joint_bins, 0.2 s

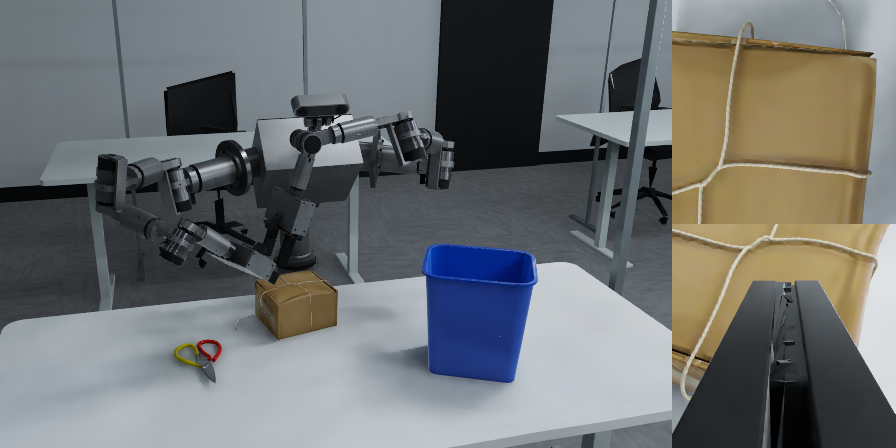R joints 62 38 -20 -59 149 88 -93, 670 -205 164, -40 65 -64, 85 52 0, 0. L joints 116 -107 -154 -45 -118 61 -8, 589 -180 182, 10 -36 -93, -96 -28 0, 72. Base. Camera 2215 -492 870, -90 26 -34, 28 96 0

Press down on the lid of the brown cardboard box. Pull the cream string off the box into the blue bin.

128 128 128 128 128 128 128 0 128 128 128 128 128 128 128 255 136 127 128
